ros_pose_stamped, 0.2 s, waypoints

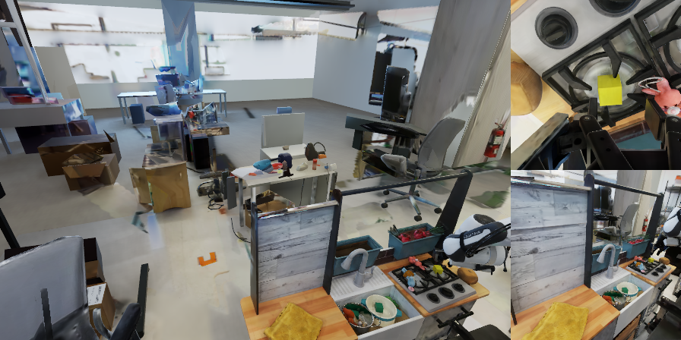R 641 -408 103, 29 -13 -95, 48 88 2, 50. Camera 4 646 972, 89 -21 -41, -23 -97 0
pose: {position: {x: 0.6411, y: -0.4076, z: 0.1032}, orientation: {x: 0.245, y: 0.956, z: -0.029, w: 0.158}}
gripper: {position: 0.0498}

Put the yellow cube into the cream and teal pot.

pose: {position: {x: 0.6530, y: -0.4211, z: 0.0963}, orientation: {x: 0.235, y: 0.955, z: -0.041, w: 0.178}}
gripper: {position: 0.0494}
